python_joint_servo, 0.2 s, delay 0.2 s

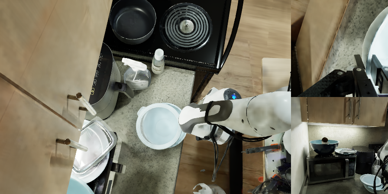R joints -5 20 4 -142 104 176 -27, 451 -69 77, 33 8 -94, 92 21 34, 14. Camera 604 160 1508, 1 -22 -98, -100 -4 -1
arm.servo_j([-0.079, 0.341, 0.067, -2.479, 1.812, 3.074, -0.463])
arm.gripper.move(0.014)

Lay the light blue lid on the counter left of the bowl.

arm.servo_j([-0.060, 0.117, 0.034, -2.677, 1.194, 3.049, 0.113])
arm.gripper.move(0.019)
